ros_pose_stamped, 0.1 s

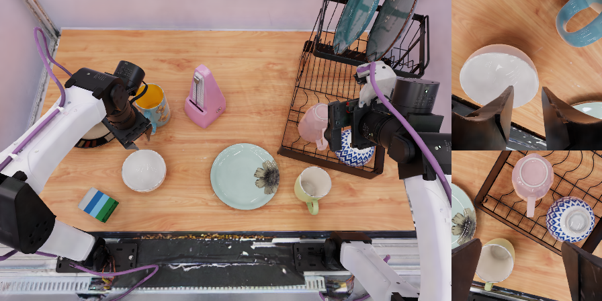R 260 -293 237, 67 16 -73, 25 -97 2, 85. L 281 197 123, 15 10 -98, 69 -72 3, 30. Camera -28 -12 819, 37 -2 -93, -1 -100 2
right_pose: {position: {x: 0.2604, y: -0.2927, z: 0.2371}, orientation: {x: -0.921, y: -0.122, z: -0.367, w: 0.038}}
right_gripper: {position: 0.0854}
left_pose: {position: {x: 0.2814, y: 0.1968, z: 0.1231}, orientation: {x: -0.923, y: -0.373, z: -0.089, w: 0.020}}
left_gripper: {position: 0.0304}

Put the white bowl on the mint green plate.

right_pose: {position: {x: 0.2603, y: -0.2925, z: 0.2369}, orientation: {x: -0.921, y: -0.122, z: -0.367, w: 0.038}}
right_gripper: {position: 0.0858}
left_pose: {position: {x: 0.2517, y: 0.1544, z: 0.1217}, orientation: {x: -0.974, y: -0.185, z: -0.111, w: 0.063}}
left_gripper: {position: 0.0303}
